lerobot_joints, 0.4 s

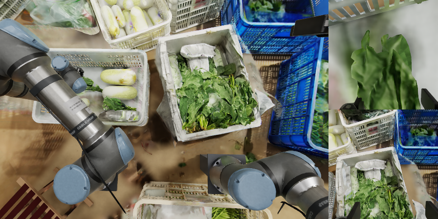R joints -72 -54 -112 -77 83 15, 382 -324 792, 47 2 -88, 2 -100 -1, 87. L joints -49 -160 -104 -1 97 -36, 492 569 43, -1 16 -99, 97 -22 -5, 78. Camera 150 -14 1129, 16 2 -99, 2 -100 -1
{"right_j1.pos": -71.7, "right_j2.pos": -54.5, "right_j3.pos": -111.6, "right_j4.pos": -76.6, "right_j5.pos": 82.5, "right_j6.pos": 15.3, "right_grip.pos": 100, "left_j1.pos": -48.7, "left_j2.pos": -160.0, "left_j3.pos": -103.8, "left_j4.pos": -1.2, "left_j5.pos": 97.2, "left_j6.pos": -35.8, "left_grip.pos": 89}

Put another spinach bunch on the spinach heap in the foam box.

{"right_j1.pos": -71.7, "right_j2.pos": -54.5, "right_j3.pos": -111.6, "right_j4.pos": -76.6, "right_j5.pos": 82.5, "right_j6.pos": 15.3, "right_grip.pos": 100, "left_j1.pos": -48.8, "left_j2.pos": -151.0, "left_j3.pos": -107.7, "left_j4.pos": -6.0, "left_j5.pos": 97.3, "left_j6.pos": -35.9, "left_grip.pos": 88}
